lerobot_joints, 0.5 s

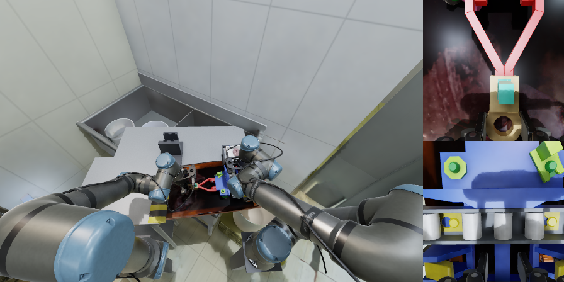R joints -55 -73 -139 -60 90 301, 326 -243 108, -1 0 -100, 100 6 -1, 35. L joints -100 -88 -143 -34 76 75, 312 45 48, 3 -27 -96, -100 -7 -1, 38. Camera -92 -51 951, 63 -4 -77, -4 -100 2
{"right_j1.pos": -55.4, "right_j2.pos": -73.3, "right_j3.pos": -138.8, "right_j4.pos": -59.9, "right_j5.pos": 89.6, "right_j6.pos": 301.1, "right_grip.pos": 40, "left_j1.pos": -100.3, "left_j2.pos": -88.1, "left_j3.pos": -143.1, "left_j4.pos": -33.5, "left_j5.pos": 76.3, "left_j6.pos": 74.7, "left_grip.pos": 44}

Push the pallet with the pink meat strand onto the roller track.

{"right_j1.pos": -59.2, "right_j2.pos": -75.7, "right_j3.pos": -127.9, "right_j4.pos": -67.9, "right_j5.pos": 89.1, "right_j6.pos": 283.5, "right_grip.pos": 40, "left_j1.pos": -100.3, "left_j2.pos": -88.1, "left_j3.pos": -143.1, "left_j4.pos": -33.5, "left_j5.pos": 76.3, "left_j6.pos": 74.7, "left_grip.pos": 0}
